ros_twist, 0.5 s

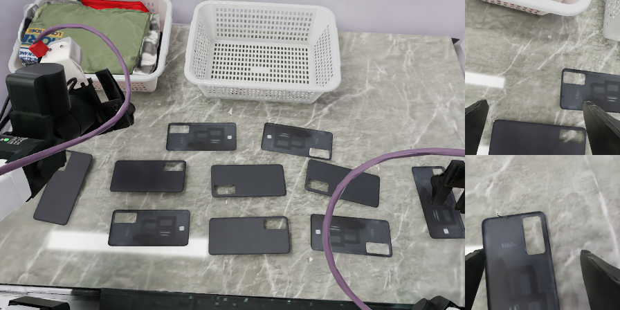R 281 -448 65, 88 -12 -45, -12 -99 3, 86. L 381 247 159, 84 -7 -54, 9 -96 27, 86. Camera 9 12 702, 46 0 -89, 1 -100 0

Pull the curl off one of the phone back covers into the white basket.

right_twist: {linear: {x: -0.015, y: 0.007, z: -0.064}, angular: {x: 0.15, y: 0.14, z: 0.02}}
right_gripper: {position: 0.086}
left_twist: {linear: {x: 0.011, y: -0.026, z: 0.002}, angular: {x: 0.02, y: 0.00, z: -0.11}}
left_gripper: {position: 0.086}
